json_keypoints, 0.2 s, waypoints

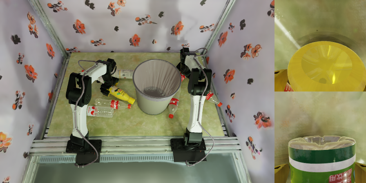R 514 -368 25, 20 -24 -95, -72 -69 2, 81. L 371 166 40, -6 -7 -100, 86 -51 -2, 81. Camera -180 -1 942, 51 -1 -86, -2 -100 0
{"right": {"points": [490.0, -339.5, 138.6, 550.3, -333.4, 23.4, 477.5, -403.0, 25.7]}, "left": {"points": [378.4, 174.6, 159.9, 414.2, 140.3, 39.5, 327.2, 191.7, 41.4]}}

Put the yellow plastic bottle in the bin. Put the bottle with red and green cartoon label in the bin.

{"right": {"points": [492.7, -341.7, 135.7, 549.1, -342.2, 22.0, 489.0, -399.0, 22.5]}, "left": {"points": [380.4, 174.0, 152.0, 409.1, 143.7, 32.0, 338.6, 187.9, 32.9]}}
